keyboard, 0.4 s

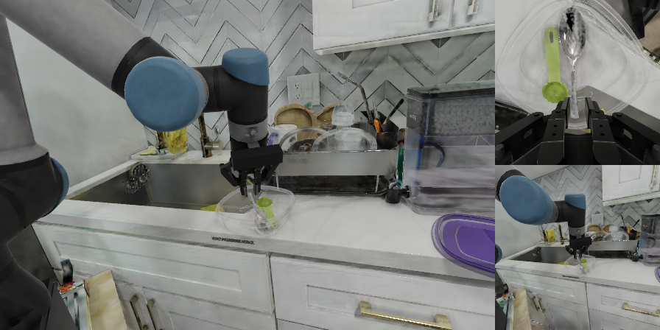R -22 245 525, -8 93 35, -98 -1 -20, 20. Camera 321, -4 33 94, 99 12 0

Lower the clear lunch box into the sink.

> a33 f1 w15 k12 e23 l2 z11
